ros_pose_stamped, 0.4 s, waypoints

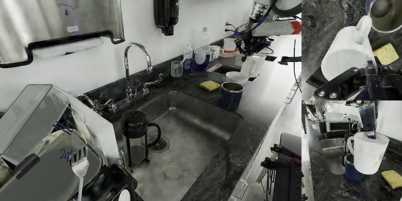R 410 -262 206, 13 -22 -97, 83 55 -2, 7. Camera 310 518 441, 53 -66 -53, -80 -60 -4
pose: {position: {x: 0.4097, y: -0.2622, z: 0.2057}, orientation: {x: 0.468, y: 0.874, z: -0.068, w: 0.108}}
gripper: {position: 0.0067}

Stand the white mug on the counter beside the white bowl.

pose: {position: {x: 0.4165, y: -0.3056, z: 0.1322}, orientation: {x: 0.529, y: 0.837, z: -0.097, w: 0.104}}
gripper: {position: 0.0000}
